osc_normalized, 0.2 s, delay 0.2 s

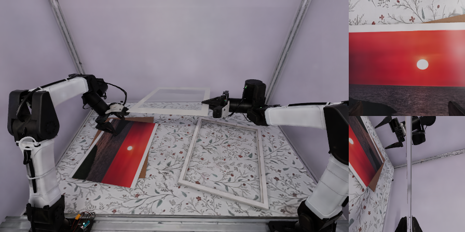R 385 -105 254, 26 96 -10, 28 2 96, 3. L 392 285 127, -2 -46 -89, -99 16 -6, 89. Camera -179 3 650, 77 2 -63, 2 -100 -2

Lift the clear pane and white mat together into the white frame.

[0.025, -0.167, 0.068, 0.038, 0.080, -0.014, 1.00, 0.002, 0.000, -0.002, 0.002, 0.002, 0.003, -1.00]
